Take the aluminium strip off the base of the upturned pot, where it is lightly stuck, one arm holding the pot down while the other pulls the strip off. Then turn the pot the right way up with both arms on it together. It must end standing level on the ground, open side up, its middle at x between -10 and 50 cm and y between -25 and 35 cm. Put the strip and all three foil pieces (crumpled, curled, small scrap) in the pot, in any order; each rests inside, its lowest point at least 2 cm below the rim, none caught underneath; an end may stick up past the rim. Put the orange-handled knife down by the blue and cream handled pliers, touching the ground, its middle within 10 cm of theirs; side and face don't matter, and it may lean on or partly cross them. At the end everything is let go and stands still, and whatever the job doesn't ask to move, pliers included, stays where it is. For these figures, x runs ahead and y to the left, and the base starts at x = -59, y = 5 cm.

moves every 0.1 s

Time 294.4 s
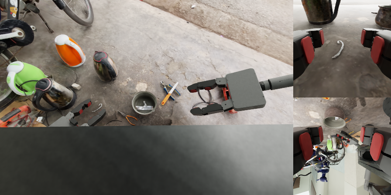C566 R562669325415553500499499400106e669574267 L416721335553532579582505443106e385627225 E500565

L498500503
L498500504
L499499504
L499499503
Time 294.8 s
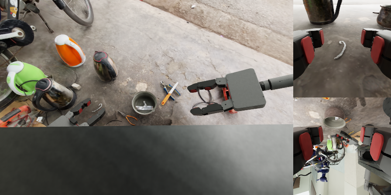C566 R562669325415553500499499400106e669574267 L415721336553532579582505443106e384627226 E500565

L499500503
L499499503
hold
hold
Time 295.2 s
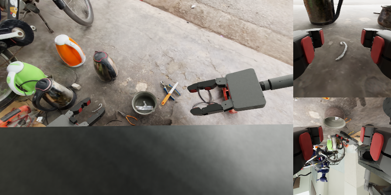C566 R562669325415553500499499400106e669574267 L415721337553532579582505443106e384627227 E500565

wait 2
L501501498500500500467
L501502498499502500467
L501502498499503500518
L500502498
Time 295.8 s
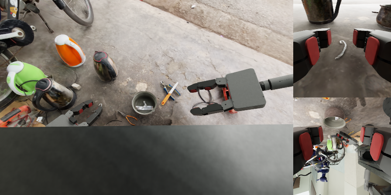C566 R562669325415553500499499400106e669574267 L415722337554533577581504441071e382627228 E500565

L501502498500502501508
L501502498500503501510
L500502498
L500502499499502500480
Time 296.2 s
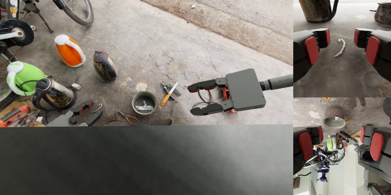C566 R562669325415553500499499400106e669574267 L416723335557534575579505439066e380627231 E500565

L501502498499503500471
L501502498500503501493
L501502498500502501514
L501502498500502500500
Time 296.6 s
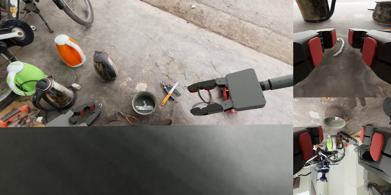C566 R562669325415553500499499400106e669574267 L416724334559534573577504436035e377626234 E500565

L501502498499503500500
L500501500500502500522
L501502500
L500502501500500500519e497498508
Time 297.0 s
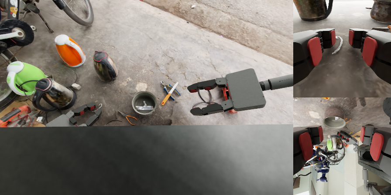C566 R562669325415553500499499400106e669574267 L416725334561535571575504434046e374625240 E500565

L500501501e499499504
L499501500
L500502500500500500518
hold
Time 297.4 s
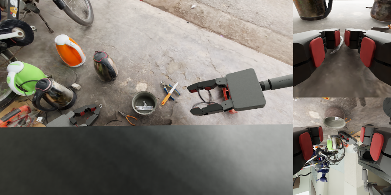C566 R562669325415553500499499400106e669574267 L417726334561535571575504434036e373624242 E500565

L500501501500500500518
L499501501
L500501500
L500502500501501500518
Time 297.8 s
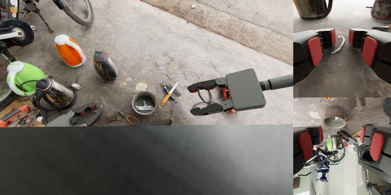C566 R562669324415553500499499400106e669574267 L417726334561535571575504434039e372624244 E500565

L500502500
L499503501500500500512
L499502500500500500505
L500502500
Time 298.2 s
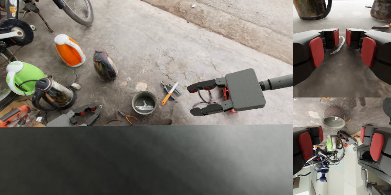C566 R561669324415553500500499400106e669574267 L417726334561535571575505434037e371624245 E500565

L500503500500500500515
L500503500
L500503500500500499508
L499504500
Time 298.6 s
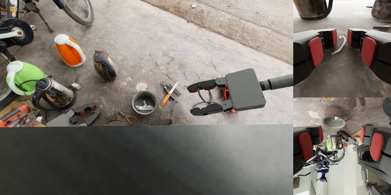C566 R561669324415553500500499400106e669574267 L416726335561535571575505434042e371623245 E500565

L498505499
L500500500500500500500
L500500500
L499500499
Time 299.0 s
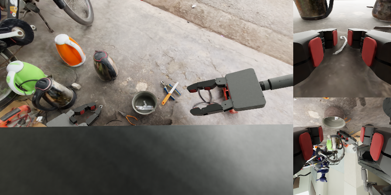C566 R561669324415553500499499400106e669574267 L416726335561535571575505434036e371623245 E500565

hold
L500501500500500500512
hold
hold
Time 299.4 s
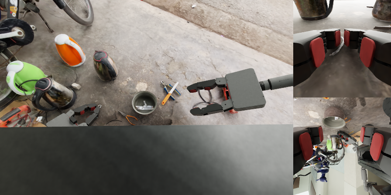C566 R561669324415553500499499400106e669574267 L416726335561535571575505434034e371623245 E500565

L500500500500500500519
hold
L500500500500500500505
L500500500500500500519
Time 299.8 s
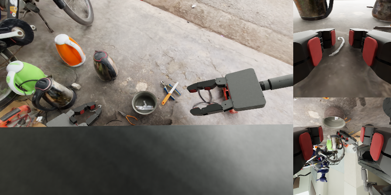C566 R561669324415553500499499400106e669574267 L416726335561535571575505434041e371623245 E500565

hold
L500501500500500500510
L500501500500500500510
hold
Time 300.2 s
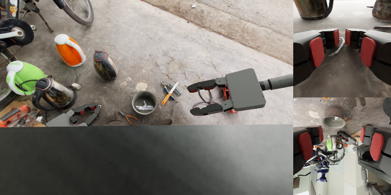C566 R561669324415553500499499400106e669574267 L416726335561535571575505434037e371623245 E500565

L500500500500500500512
hold
hold
L500501500500500500518
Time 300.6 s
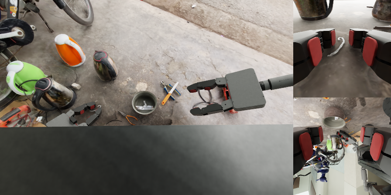C566 R561669324415553500499499400106e669574267 L416726335561535571575505434043e371623245 E500565

hold
L500500500500500500509
hold
hold
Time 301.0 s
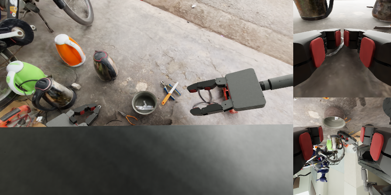C566 R561669324415553500499499400106e669574267 L416726335561535571575505434033e371623245 E500565

L500500500500500500519
hold
hold
L500501500500500500518
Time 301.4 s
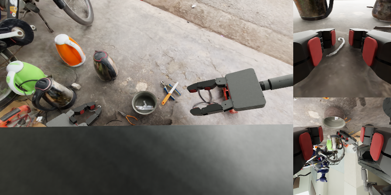C566 R561669324415553500499499400106e669574267 L416726335561535571575505434039e371623245 E500565

hold
L500500500500500500512
hold
hold
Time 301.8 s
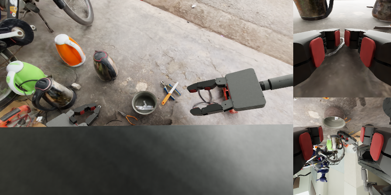C566 R561669324415553500499499400106e669574267 L416726335561535571575505434036e371623245 E500565

L500501500500500500520
hold
L500500500500500500508
L500500500500500500507
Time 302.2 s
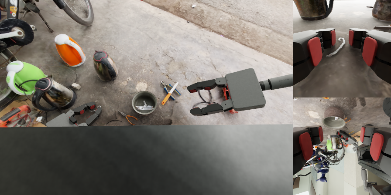C566 R561669324415553500499499400106e669574267 L416726335561535571575505434036e371623245 E500565

hold
L500501500500500500518
hold
hold
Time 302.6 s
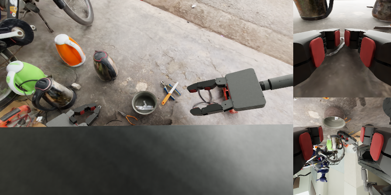C566 R561669324415553500499499400106e669574267 L416726335561535571575505434035e371623245 E500565

L500500500500500500520
hold
L500501500500500500511
L500501500500500500509
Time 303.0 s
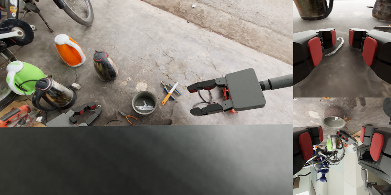C566 R561669324415553500499499400106e669574267 L416726335561535571575505434047e371623245 E500565

hold
L500500500500500500516
L500498500500500500527
L500496500500500500534
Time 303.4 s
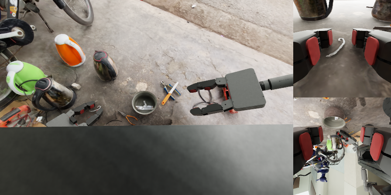C566 R561669324415553500499499400106e669574267 L416726335561535571575505434070e371623245 E500565

L500496500500500500540
L500497500499500501538e503497491
L500498500499500501515e503497492
L501498498
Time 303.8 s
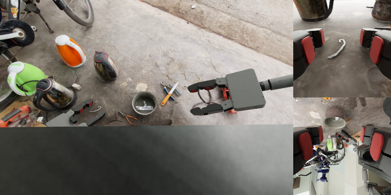C566 R562670325415553501499499400106e669574267 L416726335561536571575505434106e371624243 E500565

hold
R500502500
R500502500
hold
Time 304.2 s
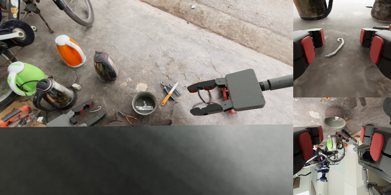C566 R562670325415553500499499400106e669574267 L416727334561536571575504434106e371624243 E500565

hold
hold
hold
Le501503497
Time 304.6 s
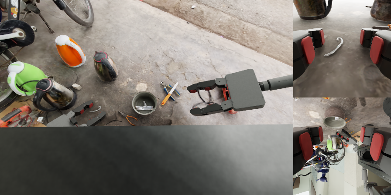C566 R562670325415553500499499400106e669574267 L417727334561536571575504434106e371624243 E500565

Le501503497
Le502503497
Le502503497
Le502503497
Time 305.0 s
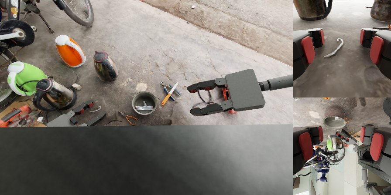C566 R562670325415553500499499400106e669574267 L417727334561536571575504434106e371624243 E500565

L498499494
L496498489498500499500
L496498487
L496498485497501499500
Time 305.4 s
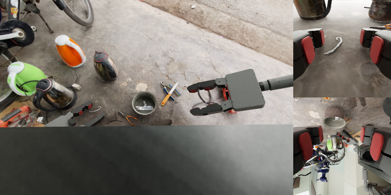C566 R562670325415553500499499400106e669574267 L415726331562536570574503433106e371624239 E500565

L496499488
L498501488499501499500e496498503
L498501487499501499500
L497500487499502498500
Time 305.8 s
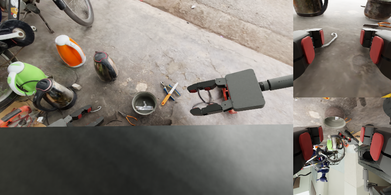C566 R562670325415553500499499400106e669574267 L414726324563537568573500432106e370624237 E500565

L497501488e490495516
L499500489500502499500
L501500487500503499500
L500500488
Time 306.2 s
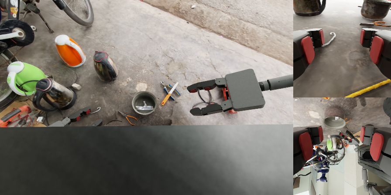C566 R561670324415553500499499400106e669574267 L414725321566536566571499430106e367622240 E500565

L502502488500503500500e495501496
L503501487500503500500
L502500489
L504500489500502500500
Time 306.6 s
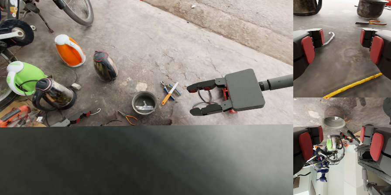C566 R561669324415553500500499400106e669574267 L415725316568536564569499428106e365622239 E500565

L505501487
L504501490500502500500
L506501489
L507500489500502500500
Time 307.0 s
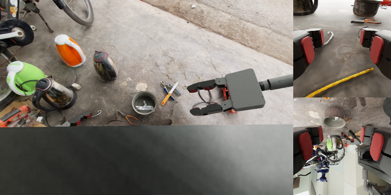C566 R561669324415553500499499400106e669574267 L417725311569536562567500426106e366622237 E500565

L505501491
L502497498
L498493503
L498494507500499501500
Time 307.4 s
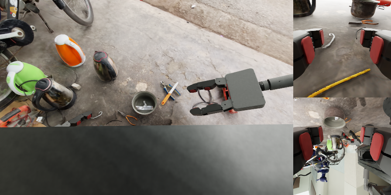C566 R561669324415553500499499400106e669574267 L417723312570536562566500425106e367622230 E500565

L500496508500498501500
L501497510501498500500
L501496509502498500500
L500496509501498501500
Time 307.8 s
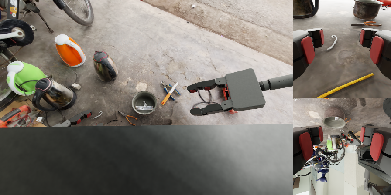C566 R561669324415553500499499400106e669574267 L417722315568536564568501427106e370623224 E500565

L500498506
L500500504501499500500
L500500506
L500499507501499500500
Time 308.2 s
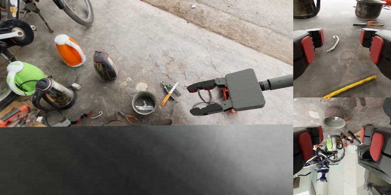C566 R561669324415553500499499400106e669574267 L417722316567537565569502428106e371623223 E500565

L500499507
L500500506
L500500506500499500500
L500499505
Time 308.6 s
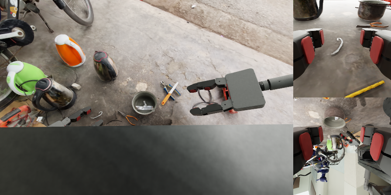C566 R561669324415553500499499400106e669574267 L416721320566536566570503429106e371623224 E500565

L500500504501499500500
L501500504
L501500504
L500499504
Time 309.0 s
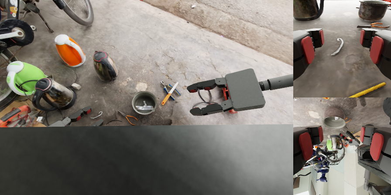C566 R561669324415553500499499400106e669574267 L416722320565536567570503429106e372623224 E500565

L500500504500499500500
L500500503
L501500503
L501500504501499500500
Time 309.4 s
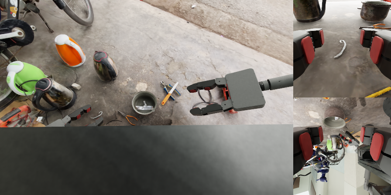C566 R561669324415553500499499400106e669574267 L416721322565535568571504430106e372624224 E500565

L500499504
L500499504
L500500503
L501500502
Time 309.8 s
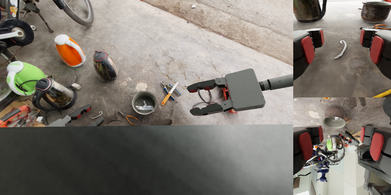C566 R561669324415553500499499400106e669574267 L416721323564535568572504430106e373624224 E500565

hold
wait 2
L497502505501499501500
L494504509501498502500
L493504511501497502500
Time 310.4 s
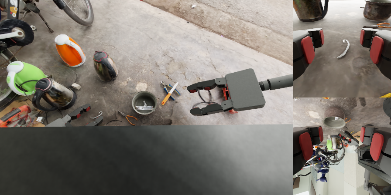C566 R561669324415553500499499400106e669574267 L415722325562536570573506432106e373624226 E500565

L493506510501497501500
L494507510502497501500e500502519
L495505509
L498505505
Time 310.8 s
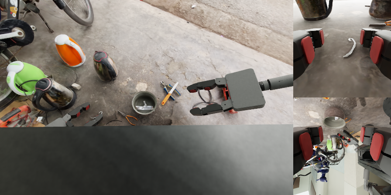C566 R561669324415553500499499400106e669574267 L412725329559535572575508435106e373625231 E500565

L499506503e496499521
L496503507500497500500e504502505
L494499512501494500500e512504486
L495500508500496500500
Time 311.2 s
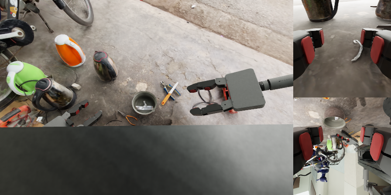C566 R561669324415553500499499400106e669574267 L410724333556534576578510438106e374625234 E500565

L495501506499496500500
L493501510500494500500
L496501506500495500500
L494501507500496500500
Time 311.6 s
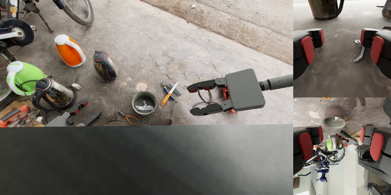C566 R561669324415553500499499400106e669574267 L408725336551535579582509443106e377626230 E500565

L492501508500495500500e509502497
L493500508500496500500
L492501507500496500500
L490501509500495500500
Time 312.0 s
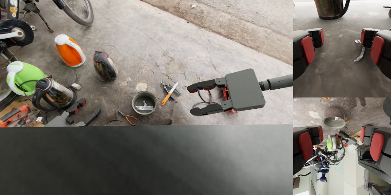C566 R561669324415553500499499400106e669574267 L405725339546535582586508449106e380627228 E500565

L492501507500495500500
L498497502
L505494498
L508495493500502500500
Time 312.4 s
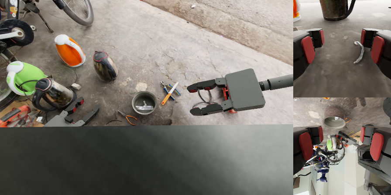C566 R561669324415553500499499400106e669574267 L403723340542535584587509452106e384627224 E500565

L508496490500503499500
L507495491
L507495492500502498500
L507497492
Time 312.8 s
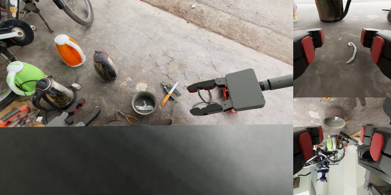C566 R561669324415553500499499400106e669574267 L407721337546534582586508449106e384626221 E500565

L504498496
L504499496500501499500
L505499495
L505499495500502499500
